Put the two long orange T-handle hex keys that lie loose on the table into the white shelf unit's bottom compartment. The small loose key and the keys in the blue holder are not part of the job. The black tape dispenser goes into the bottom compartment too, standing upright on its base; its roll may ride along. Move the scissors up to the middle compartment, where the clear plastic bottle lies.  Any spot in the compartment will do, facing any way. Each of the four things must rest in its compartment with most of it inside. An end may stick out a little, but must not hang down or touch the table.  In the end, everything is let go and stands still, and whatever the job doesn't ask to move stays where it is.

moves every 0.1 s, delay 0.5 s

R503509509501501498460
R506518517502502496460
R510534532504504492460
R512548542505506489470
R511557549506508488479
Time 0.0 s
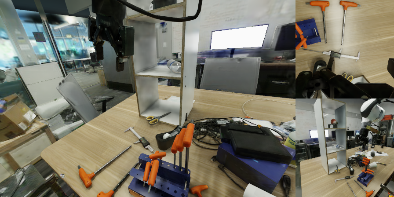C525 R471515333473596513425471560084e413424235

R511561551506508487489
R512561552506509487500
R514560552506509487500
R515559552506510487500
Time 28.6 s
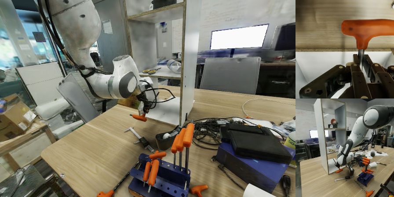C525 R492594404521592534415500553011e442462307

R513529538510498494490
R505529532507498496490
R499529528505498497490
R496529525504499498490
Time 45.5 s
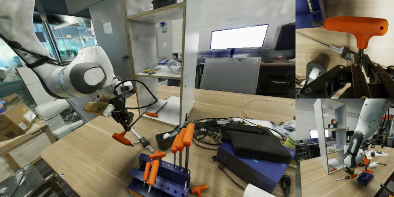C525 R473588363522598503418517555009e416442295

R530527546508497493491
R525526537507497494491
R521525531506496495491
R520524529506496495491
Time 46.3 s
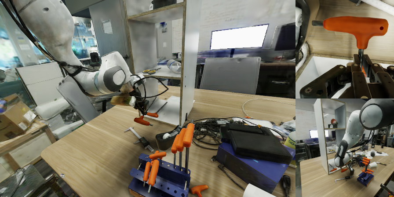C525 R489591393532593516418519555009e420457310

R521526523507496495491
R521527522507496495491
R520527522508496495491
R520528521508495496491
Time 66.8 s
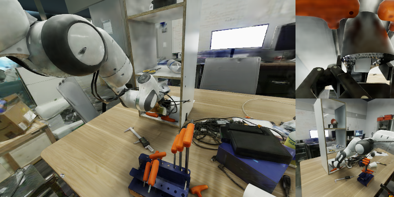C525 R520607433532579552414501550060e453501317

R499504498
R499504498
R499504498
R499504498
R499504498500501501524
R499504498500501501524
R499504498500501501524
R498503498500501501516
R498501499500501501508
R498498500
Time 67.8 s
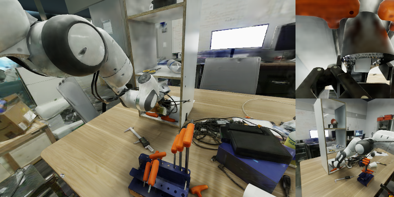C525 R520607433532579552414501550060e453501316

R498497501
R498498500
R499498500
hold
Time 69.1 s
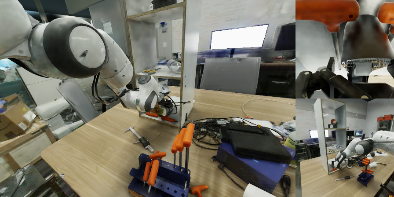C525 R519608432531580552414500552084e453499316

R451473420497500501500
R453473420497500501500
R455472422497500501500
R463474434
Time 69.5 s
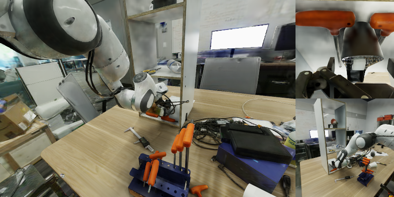C525 R513602423532579552414500552084e451486314

R471477447
R482481465
R491485479
R498489489
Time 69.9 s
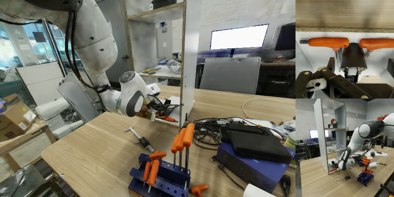C525 R501598404530581550414500551084e448470310

R501491495
R502492498
R503493498
R503495498
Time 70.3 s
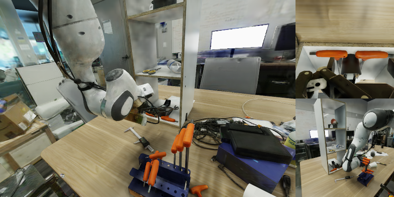C525 R494594392529583548414500551084e445461305

R503497499
R502498499
hold
hold
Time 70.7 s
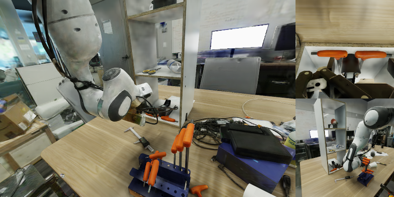C525 R493593391529582550414500551084e445459304

hold
hold
hold
hold
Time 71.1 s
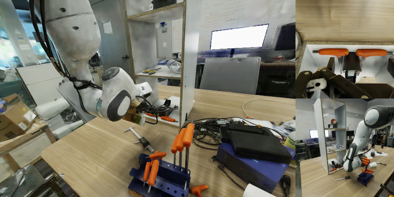C525 R494592391530581550414500552084e445459304

hold
hold
hold
hold
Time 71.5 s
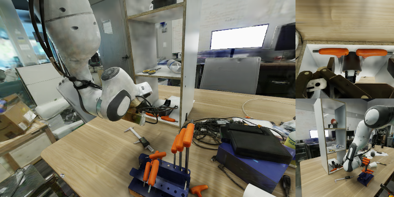C525 R494592391530581550414500551084e445458304

hold
hold
hold
hold
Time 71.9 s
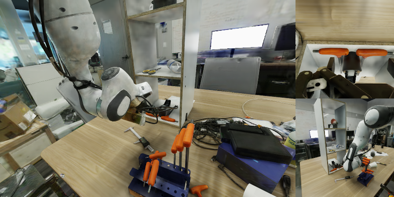C525 R494592391530581550414501551084e444458304

done
